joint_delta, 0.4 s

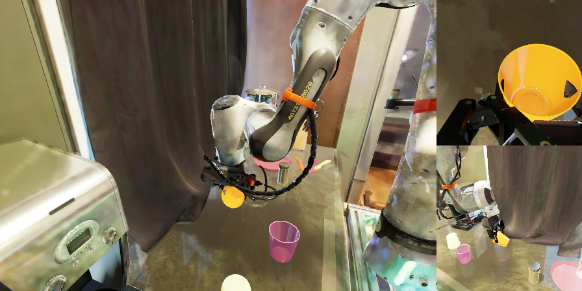R joints -16 5 17 -146 -33 149 115, 447 -23 70, 1 -26 -97, 100 7 -1, 71. Camera 235 544 502, 40 -83 -38, -90 -43 -1

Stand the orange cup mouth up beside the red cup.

R479406491429865516131460
